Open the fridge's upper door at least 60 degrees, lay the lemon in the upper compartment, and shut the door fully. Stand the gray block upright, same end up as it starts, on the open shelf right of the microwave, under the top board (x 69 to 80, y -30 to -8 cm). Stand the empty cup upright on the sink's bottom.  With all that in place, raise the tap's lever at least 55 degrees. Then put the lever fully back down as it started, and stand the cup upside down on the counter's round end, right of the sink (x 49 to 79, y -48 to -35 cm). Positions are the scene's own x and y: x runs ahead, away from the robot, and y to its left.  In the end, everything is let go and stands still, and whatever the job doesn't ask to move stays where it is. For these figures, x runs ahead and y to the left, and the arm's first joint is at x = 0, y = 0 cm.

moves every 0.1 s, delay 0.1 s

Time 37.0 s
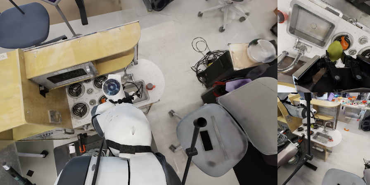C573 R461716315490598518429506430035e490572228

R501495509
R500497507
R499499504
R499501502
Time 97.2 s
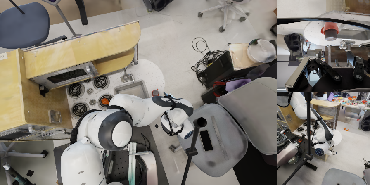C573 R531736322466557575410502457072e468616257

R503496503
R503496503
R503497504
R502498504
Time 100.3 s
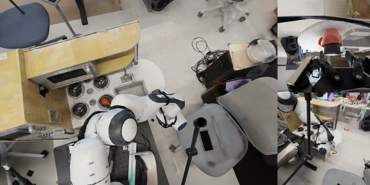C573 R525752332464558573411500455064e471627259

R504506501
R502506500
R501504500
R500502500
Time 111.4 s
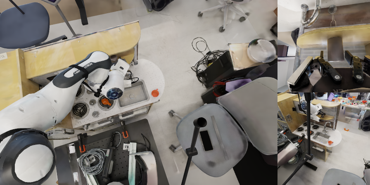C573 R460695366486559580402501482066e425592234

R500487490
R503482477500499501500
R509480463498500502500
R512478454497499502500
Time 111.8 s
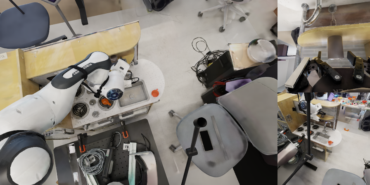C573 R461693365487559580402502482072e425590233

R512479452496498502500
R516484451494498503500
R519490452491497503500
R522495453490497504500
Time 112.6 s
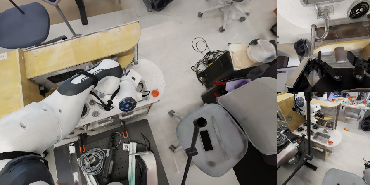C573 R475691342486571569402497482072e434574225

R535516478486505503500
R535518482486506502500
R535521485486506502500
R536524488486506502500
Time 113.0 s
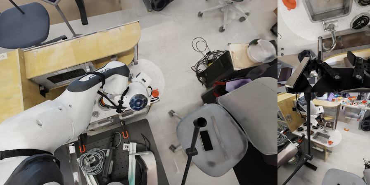C573 R488696334488581557401493489072e439574227

R539527490486507501500
R540530493486507500500
R541532497486508500500
R541533500486508499500
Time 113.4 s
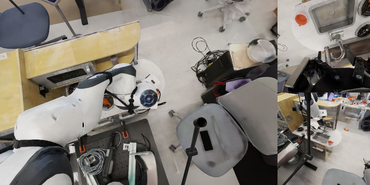C573 R499703328490589545401491496072e442577231

R541536502486508499500
R540539503486508498500
R539541504486508498500
R537544506486508498500
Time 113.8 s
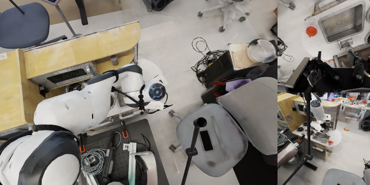C573 R510712325493594533401491506072e443585239

R535546508487508497500
R532544509488507497500
R527541511490506497500
R522537511492505498500
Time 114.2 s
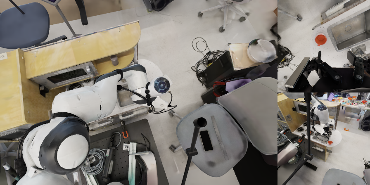C573 R519723324498598521401494514072e444596247

R518532512493505498500
R515527511494504498500
R512523511496503499500
R510519511497502499500
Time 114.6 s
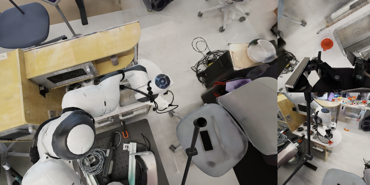C573 R524731324501599514402498519072e445606251

R508517510497502500500
R507515510498502500500
R506514510498502500500
R506514509
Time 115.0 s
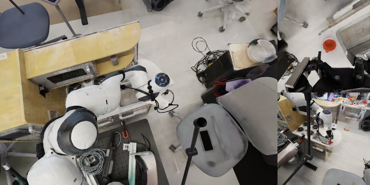C573 R526734325503599512402500521072e445610253

R505514508498501500500
R504511508
R503509507
R502506507
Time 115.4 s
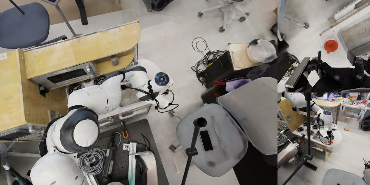C573 R527737325504599510402501522072e446612253

R502505507
R502504507
R502504507
R502504506
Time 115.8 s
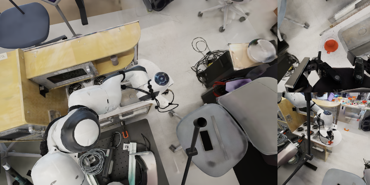C573 R527737326504599510402501522072e446613254

R501504504
R500503502
hold
hold
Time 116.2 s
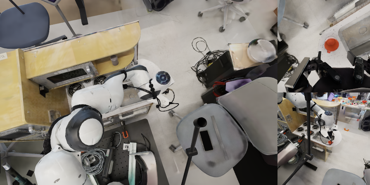C573 R528738327503599510402500522072e448614254

hold
hold
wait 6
R500511501500501500514
R500523502500501500514
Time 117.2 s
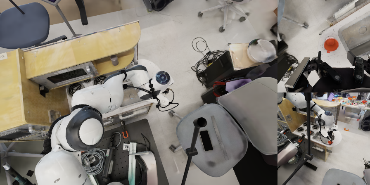C573 R527739327503599510402500522073e448615255

R500537505500502500511
R502545508
R505540510
R508536511503501499500
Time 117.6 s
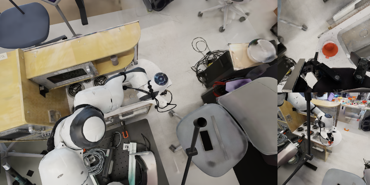C573 R525747326501600507403500523086e449619256

R509531513503501498500
R508526513504501498500
R508522513504501499500
R507519512504501499500
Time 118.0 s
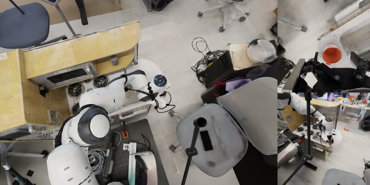C573 R526755327502600506403500522086e451626257

R507516511504501499500
R507514511504502499500
R506513511504502499500
R506513510504502499500
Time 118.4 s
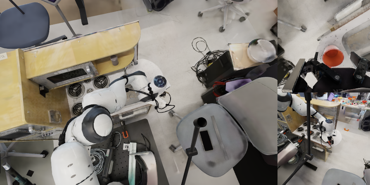C573 R526759328501600506403500523086e452630257

R506513510504501499500
R506511509504501499500
R506508509504501498500
R506505508504501498500
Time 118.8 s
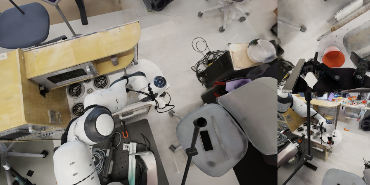C573 R526762328501600506403500523086e453632258

R505504508504501499500
R505503508504502499500
R505503508504502499500
R504503506503501499500
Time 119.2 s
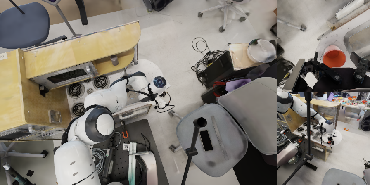C573 R527762329502600507403500523086e453632258

R503503503
R502502502
hold
hold
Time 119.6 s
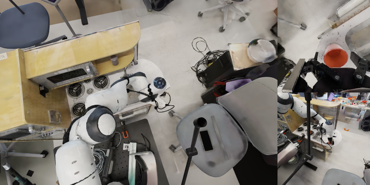C573 R528763330503600509403501524086e454633258

hold
hold
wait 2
R499499499500499500460
R499499499500499500460
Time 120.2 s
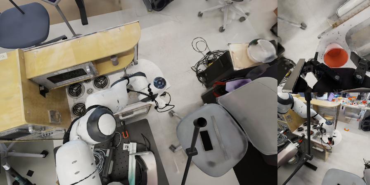C573 R528763330503599510403501524085e454633258

R499499499500500500462
R499499499500500500473
R499499499500500500483
R499499499500500500488
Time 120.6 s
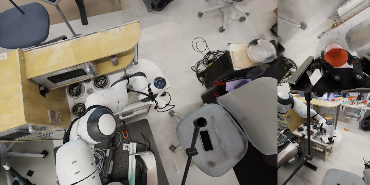C573 R528763330503599510403501524058e454633258

R499499499500500500488
R499499499500500500488
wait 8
R497485499500499501490
R494470499500497501490
R483461501500490501490
R472455502499483501490
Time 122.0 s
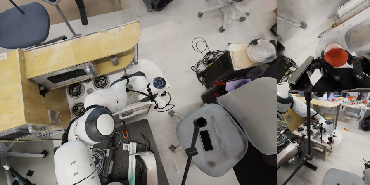C573 R527761331504599510402501521058e452631257

R461464502499478502490
R456475499498475502490
R454486497497473502490
R454493497496473502490
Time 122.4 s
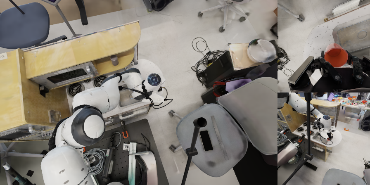C573 R519752333502599513400502503058e447624256

R453498498496474502490
R452501500497475502490
R461500499497480502490
R463505500497482502490
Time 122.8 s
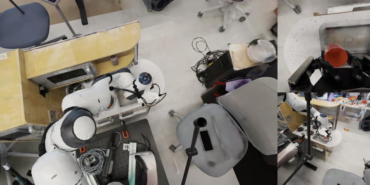C573 R503752334499599512403502474058e440621253

R464509501498484502490
R462513503498484501490
R467523504498486501490
R475532506499489500490
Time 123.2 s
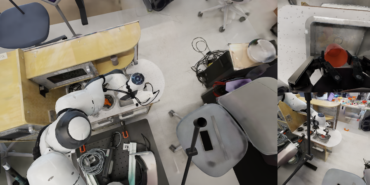C573 R490756333496599510409500459058e436622252

R484539508500491499490
R495544509500494498490
R501543510500496499490
R504539512
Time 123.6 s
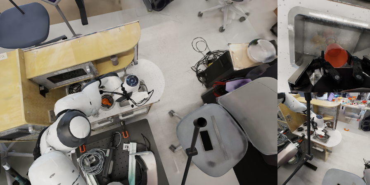C573 R483764332494600508413499451058e434626252

R506533513
R506527514
R505523513
R505520512
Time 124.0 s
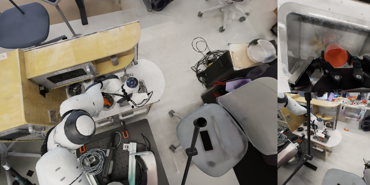C573 R482772332495600507414499450058e436633253

R505518512e515516505
R505518511e516514505
R505517510
R506516509
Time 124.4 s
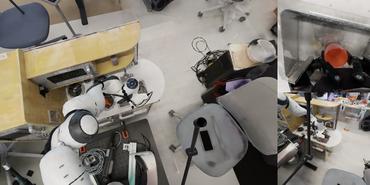C573 R482776333494599508413499450058e437636253

R506513508
R506511508
R506509507
R506507507
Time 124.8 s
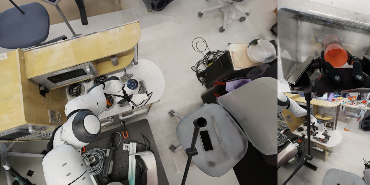C573 R482778333494599509413499450058e439637254

R506507507
R506507507
R506507506
R504505504
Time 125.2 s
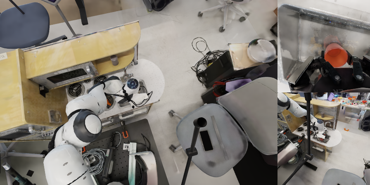C573 R483779334494599509414499449058e440638254

R502503502
hold
hold
R498499499
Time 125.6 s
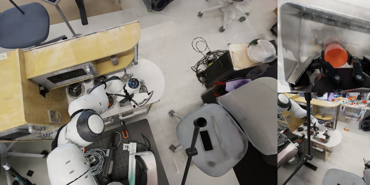C573 R484780335494599508414500449058e441640254

hold
R500499498
R500499498
R500499498
R500499498
R500499498
R500499498
R500499498500499499520
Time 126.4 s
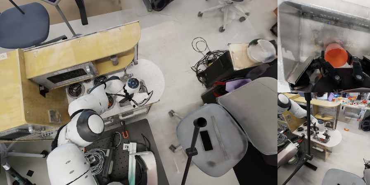C573 R484780335494599508414499449058e441640254

R500499498500499499520
R500499498500499499520
R501499498500500500511
R501498499
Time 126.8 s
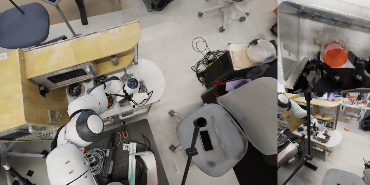C573 R483780335495600509414500449075e441640254

R501498500
R501498501
R500498501
R500498501
R500498501
R499498501
hold
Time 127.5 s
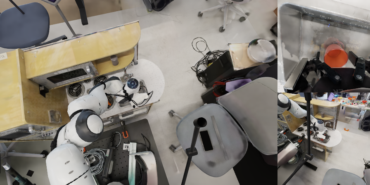C573 R484780335496600508414501449078e440639254

R498499500
hold
R499485500
R499471499501500501500
R501450499504501503500
R502435498507502505500
R504433495513504509500
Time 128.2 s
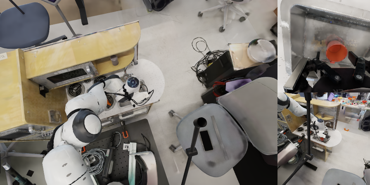C573 R485773336495599511413502450078e440633254

R506436493517506511500
R508451491521507512500
R508464492522507512500
R507479497523506511500
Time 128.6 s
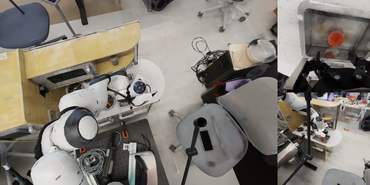C573 R487757337488596526411501455078e440618253

R507488503523505510500
R505498511523503510500
R503504516523502510500
R502505515517500508500
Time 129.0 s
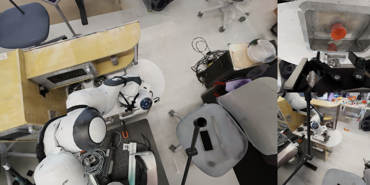C573 R490753337480584550407500463078e448611254

R503508515515500506500
R502511515512499504500
R501513515512499503500
R501514513509499502500
